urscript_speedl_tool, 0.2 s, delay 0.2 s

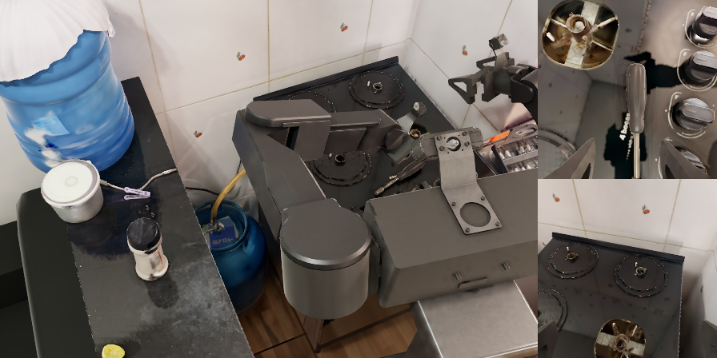R 461 867 986, -56 41 72, 79 0 62, 99. L 321 1030 891, 45 83 33, 58 0 -82, 44. Camera 1148, 0 79 61, 100 1 0

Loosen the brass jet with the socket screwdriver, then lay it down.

halt
